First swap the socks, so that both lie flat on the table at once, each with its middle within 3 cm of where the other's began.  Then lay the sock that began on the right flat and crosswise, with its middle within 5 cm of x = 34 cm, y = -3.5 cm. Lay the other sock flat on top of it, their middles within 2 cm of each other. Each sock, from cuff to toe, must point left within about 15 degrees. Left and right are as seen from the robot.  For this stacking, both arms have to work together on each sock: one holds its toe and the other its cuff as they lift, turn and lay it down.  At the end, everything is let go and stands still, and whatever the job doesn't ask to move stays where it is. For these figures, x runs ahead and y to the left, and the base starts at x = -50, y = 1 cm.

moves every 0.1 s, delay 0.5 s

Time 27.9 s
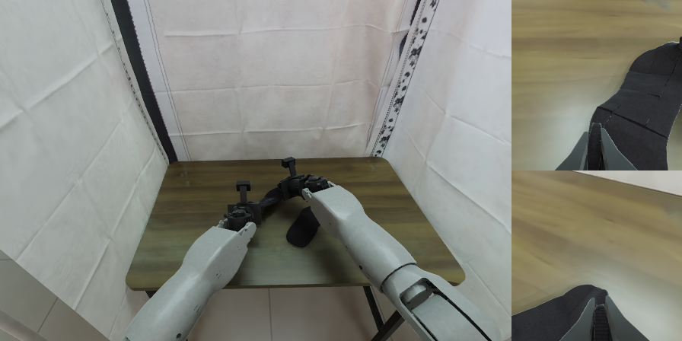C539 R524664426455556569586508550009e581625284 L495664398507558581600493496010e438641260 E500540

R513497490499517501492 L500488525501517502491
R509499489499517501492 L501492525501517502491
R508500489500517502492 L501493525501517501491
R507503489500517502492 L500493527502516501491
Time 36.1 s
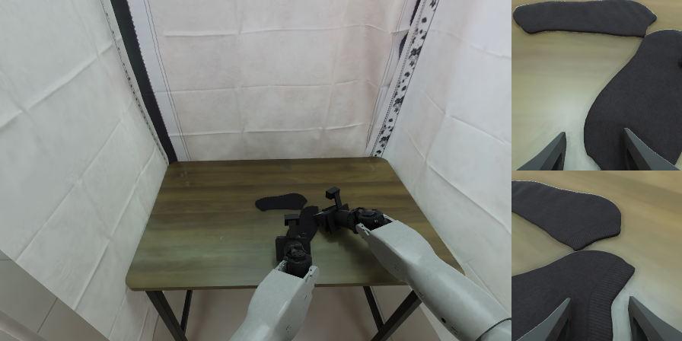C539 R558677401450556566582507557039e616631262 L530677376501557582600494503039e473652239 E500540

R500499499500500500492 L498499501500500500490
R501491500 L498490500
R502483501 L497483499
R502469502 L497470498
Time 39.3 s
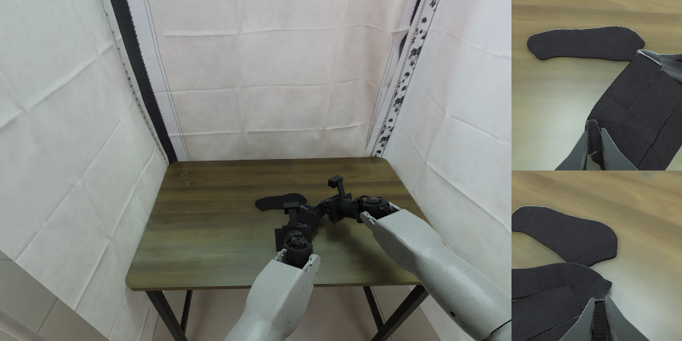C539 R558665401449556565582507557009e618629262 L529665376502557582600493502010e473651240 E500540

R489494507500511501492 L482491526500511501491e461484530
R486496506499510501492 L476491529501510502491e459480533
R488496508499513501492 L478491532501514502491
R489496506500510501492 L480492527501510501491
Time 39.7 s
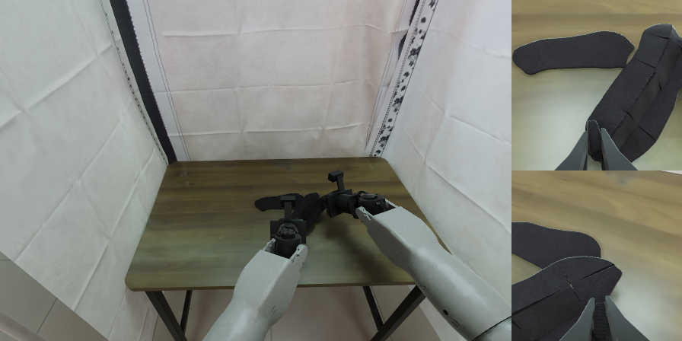C539 R558661406461557572590506543009e613631263 L525662384515558580599492487010e464649247 E500540

R483498505500510501492 L475490531501509502492
R487500507500514500492 L480494533501513501492
R490500505500510501492e479502503 L487497523500511501492
R483501504500509502492e476501504 L479494530501509502492
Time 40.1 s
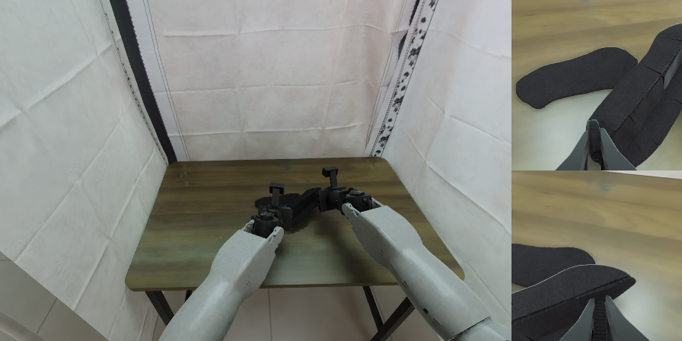C539 R557659410477557579597506525009e603635264 L522662393531558575594491467010e451643259 E500540

R485502506500513501492 L481494534502514501492
R489502509500518501492 L483498538501518501492e486459541
R477504506500516502492 L476494542502515502492
R477509503500516502492 L478497541502516501492
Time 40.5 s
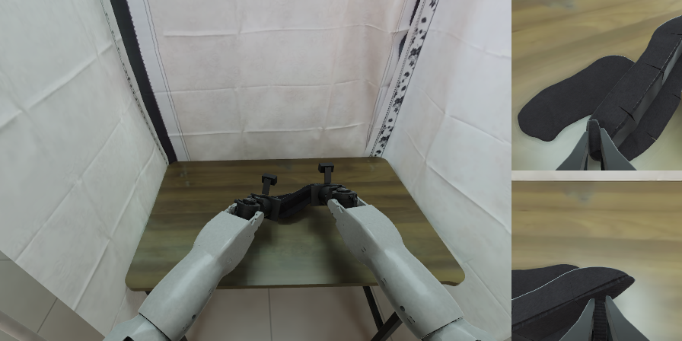C539 R554658413488557581599506510009e593638265 L517662401541559570589491455009e442636269 E500540

R481512502500517501492 L485502538502517501492
R484520500500510501492 L487513524501509501492
R488526500500503500492 L493521512
R494523499 L496520501
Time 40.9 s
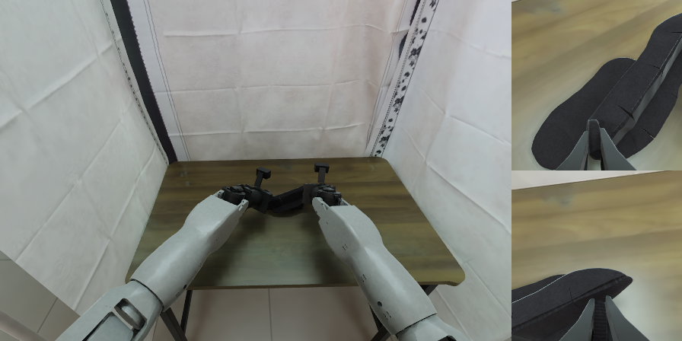C539 R551661415507557582599507487009e579638267 L513664413557558558576491435009e438624282 E500540

R501518499 L497521495
R498507500 L496511497
L497502500
R501497501501501499538 L500498500500501500538
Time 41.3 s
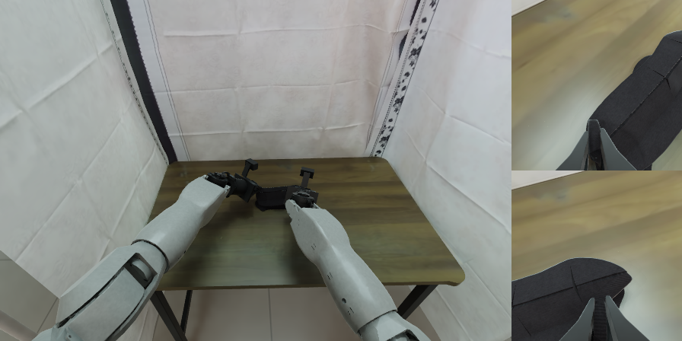C539 R542666415517557580596509473009e566638268 L505666424563557552567494426009e442614293 E500540

R502497501501501499538 L500498500500501500538
R501498500501500500531 L500498501500500500530
R500498500500500500511 L501497500500500500510
L501497500
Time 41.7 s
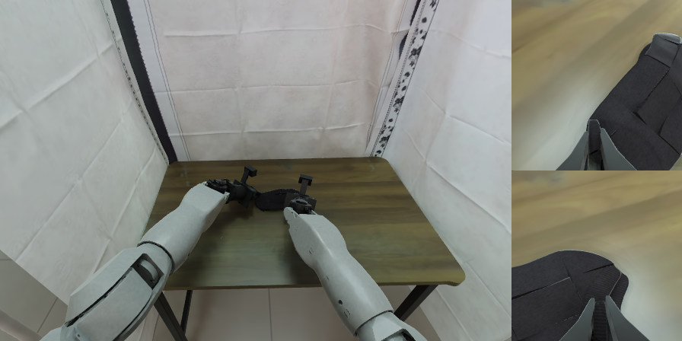C539 R543673415518558579596508473009e565638268 L504674423564558551566493425009e444615293 E500540

L500497500
L499498501
hold
R505481493 L496480491
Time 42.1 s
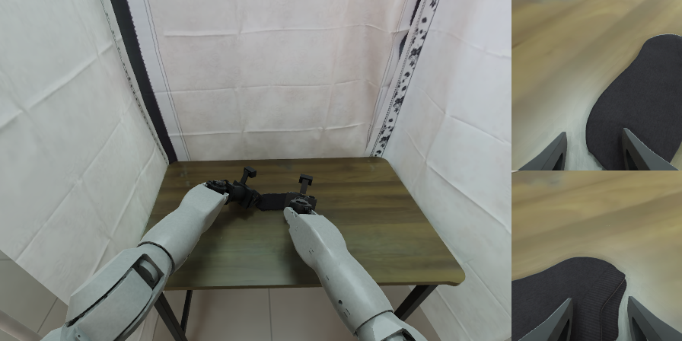C539 R544673415519557580596508472045e565638268 L504674422564558551566492425045e444615293 E500540

R509464486 L493463482
R512458481501492501500 L489457477501494500500
R513478487501493500500 L478478486501491501500
R523486485500491499500e529507484 L481489479499489501500
R522484480499487499500e538506482 L487490468497486500500
R520472476500483500500 L493478461499485498500e484530457
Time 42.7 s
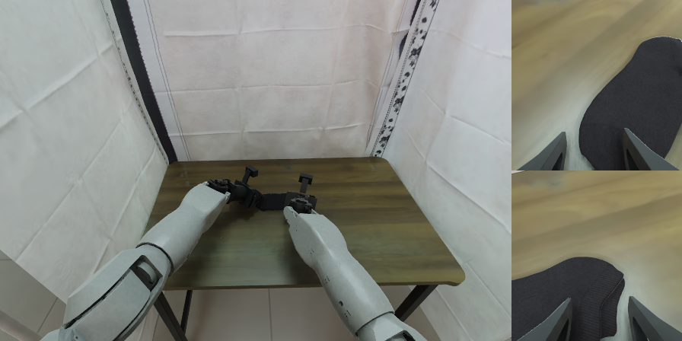C539 R543669414519558580596507472045e566639267 L507670420565558550565492424045e442616291 E500540

R518482486500490499500 L498487473499492499500e493519473
R515494495 L499499486
R504501499 L499506494
R493500498 L498499500
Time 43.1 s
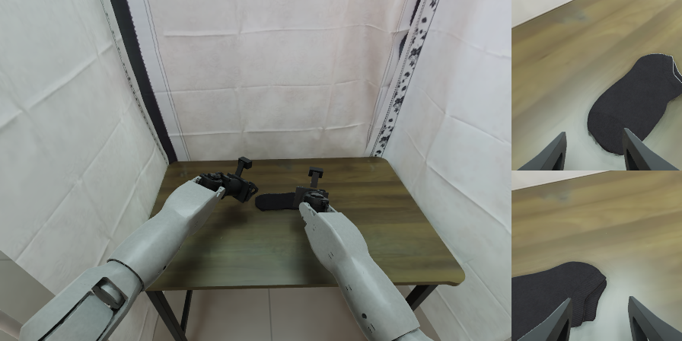C539 R548657407505557582599509487045e577642261 L498657414553558562578495438045e428621281 E500540

R495500499 L497497502
L498497501
L499497501
hold
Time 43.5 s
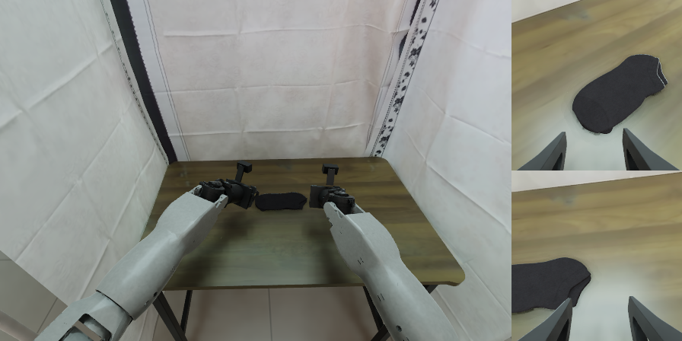C539 R556652404500557582600507495045e587643257 L500654406550558564581493442045e426627273 E500540

hold
hold
hold
hold
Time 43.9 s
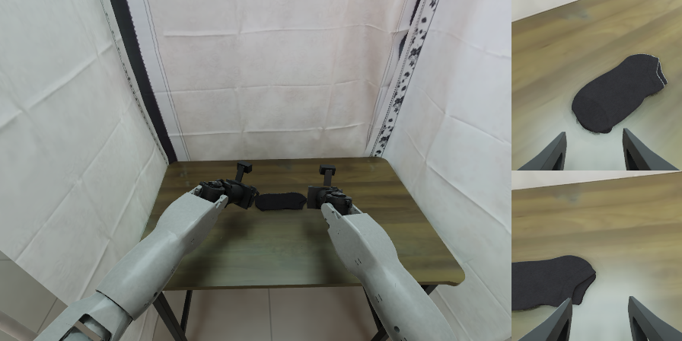C539 R554653403499557582600507496045e587643257 L499654406550558564581493442045e426627273 E500540

R500498500
hold
hold
hold
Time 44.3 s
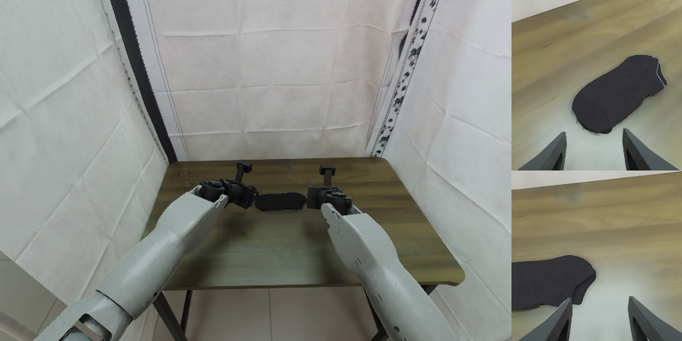C539 R554653403499557582600507496045e587643257 L499654406550558564582493443045e426627273 E500540

hold
hold
hold
hold
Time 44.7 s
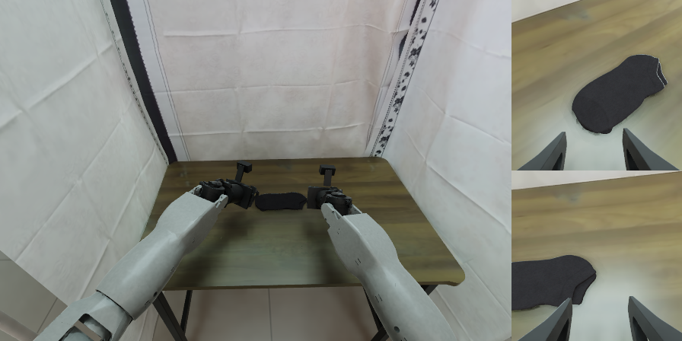C539 R554653403499557582600507496045e587643257 L499654406550558564582493443045e426627273 E500540

done
